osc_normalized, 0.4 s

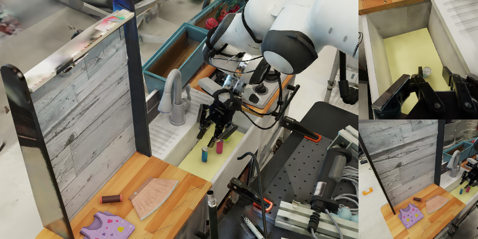R 599 -103 -29, 11 59 -80, 98 -18 1, 45. Camera -5 795 1050, 45 -58 -68, -79 -62 0

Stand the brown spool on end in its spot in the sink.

[-0.091, 0.319, 0.320, -0.011, -0.457, 0.594, -0.02]
